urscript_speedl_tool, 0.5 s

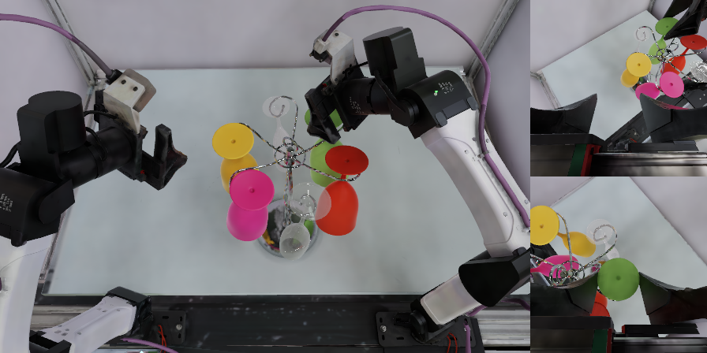R 91 604 491, -62 60 50, 64 2 77, 74. L -184 547 391, 53 44 73, 81 0 -59, 84. Camera 941, -2 86 51, 100 3 0

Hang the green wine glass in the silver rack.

speedl(in_tool([0.000, -0.001, 0.000, 0.00, 0.00, -0.01]), a=5) # right
rq_move(154) # right
speedl(in_tool([0.000, 0.000, 0.000, 0.00, 0.00, 0.00]), a=5) # left
rq_move(0) # left
